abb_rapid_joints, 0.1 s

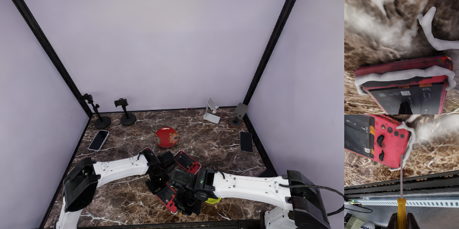R joints 72 94 66 -47 -18 96, 73 -57 98, -21 35 -91, -44 -87 -23, 11. L joints -58 124 92 -58 14 -95, 176 30 23, -22 -13 -97, 58 -81 -2, 0. Camera -63 -41 826, 68 0 -73, -3 -100 -3
T_ROB_R: MoveAbsJ [72.4,94.1,66.4,-46.9,-18.1,95.7], vmax, fine, tool0;
T_ROB_R: g_MoveTo 10.9;
T_ROB_L: MoveAbsJ [-58.5,124.5,92.1,-57.7,13.6,-94.7], vmax, fine, tool0;
T_ROB_L: g_MoveTo 0.0;

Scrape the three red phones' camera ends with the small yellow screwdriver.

T_ROB_R: MoveAbsJ [72.9,94.6,65.3,-45.5,-17.8,95.0], vmax, fine, tool0;
T_ROB_R: g_MoveTo 0.0;
T_ROB_L: MoveAbsJ [-58.1,126.7,91.6,-57.6,12.5,-95.4], vmax, fine, tool0;
